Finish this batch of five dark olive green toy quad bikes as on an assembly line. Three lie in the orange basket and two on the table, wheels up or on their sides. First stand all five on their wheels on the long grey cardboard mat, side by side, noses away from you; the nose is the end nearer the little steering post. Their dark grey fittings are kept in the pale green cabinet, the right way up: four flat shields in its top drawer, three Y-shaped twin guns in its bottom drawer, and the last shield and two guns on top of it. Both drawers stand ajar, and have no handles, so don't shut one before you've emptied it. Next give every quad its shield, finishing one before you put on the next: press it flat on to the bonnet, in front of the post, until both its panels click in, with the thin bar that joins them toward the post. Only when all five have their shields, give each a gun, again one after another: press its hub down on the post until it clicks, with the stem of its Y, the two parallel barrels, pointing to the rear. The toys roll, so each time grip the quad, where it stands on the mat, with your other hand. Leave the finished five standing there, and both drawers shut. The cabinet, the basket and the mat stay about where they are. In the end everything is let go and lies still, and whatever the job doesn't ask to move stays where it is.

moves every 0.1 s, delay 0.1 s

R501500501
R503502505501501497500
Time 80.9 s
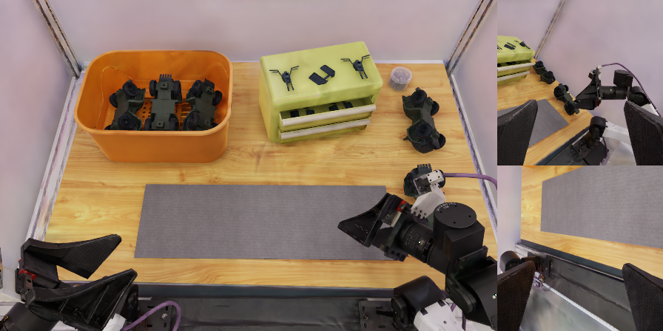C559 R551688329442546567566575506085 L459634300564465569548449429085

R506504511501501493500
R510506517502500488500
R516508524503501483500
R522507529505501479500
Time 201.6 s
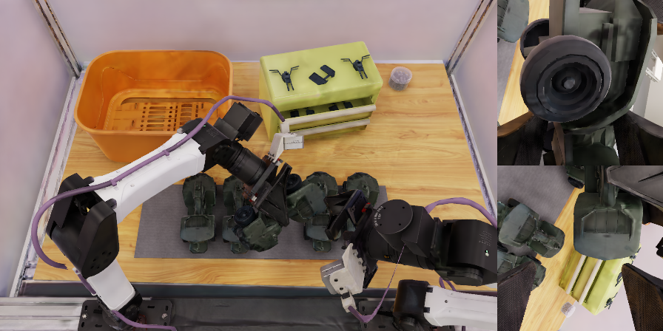C559 R541681330435566538451425545084 L520692336578550463519424437059

R491483501502496505500 L509496491491505495490
R492483501502496505500 L508496492492505495490
R492483501502497505500 L506497493492504496490
R493485501502498505500 L506498493493504496490
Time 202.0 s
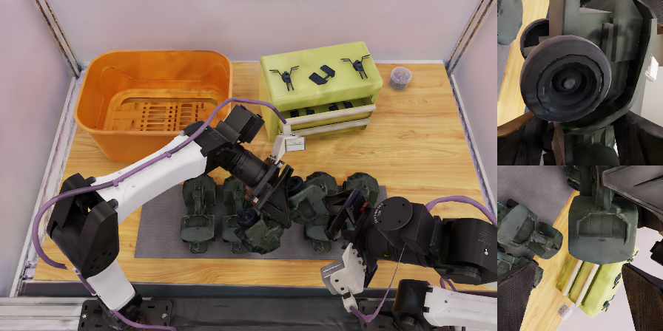C559 R540680330434565537451425544084 L521691335579548462518423439059

R494490500501498504500 L506498493493504497490
R496494501501499503500 L505499493493504497490
R497496501 L504501495494504498490
R498497501 L503502498495502499490
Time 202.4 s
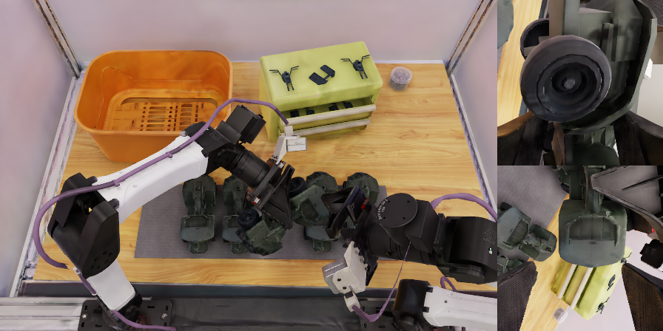C559 R539678330431563536451423542084 L522691333579544458514420442059

R499498501
L501498500
L500497500
L500498501
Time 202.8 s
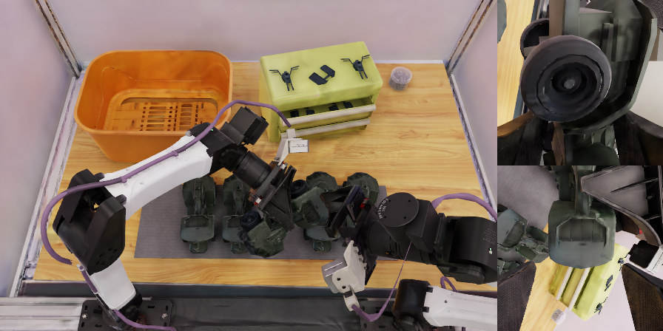C559 R538677330431562536452423541084 L522691333579543456513418444059

L500498501
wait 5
R495501504
R490502506499500501500
R489502506
R489505507
R490507505
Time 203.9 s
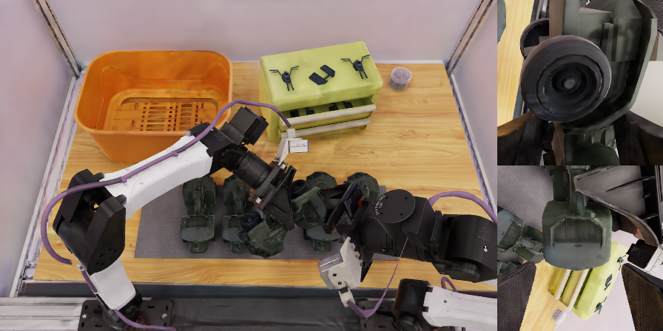C559 R537677332431562537454422542084 L522691333579543456513418444059

R491508505498499500500
R493512505498500498500
R494516505497500497500
R496518505497500496500
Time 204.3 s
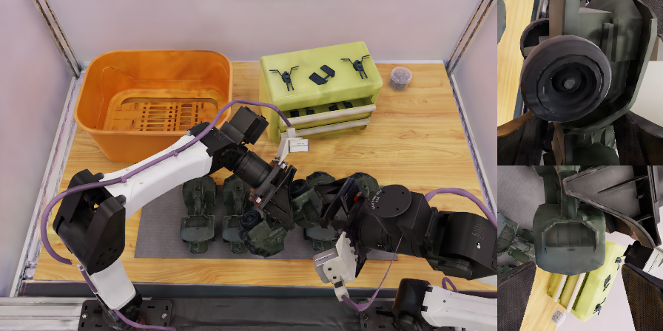C559 R535677334430561538455422543084 L522691333579543456513418444059

R497516503498500497500
R497513501498499497500
R497511499498498498500
R498510500498498498500
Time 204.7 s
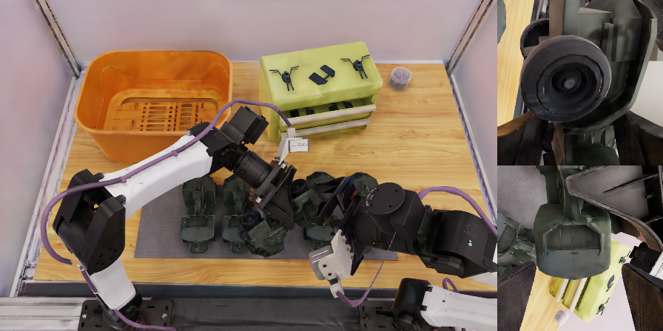C559 R535678335431562538455422544084 L522691333579543456513418444059

R498510499499498498500
R498510499499498497500
R498509499499499497500
R499506499
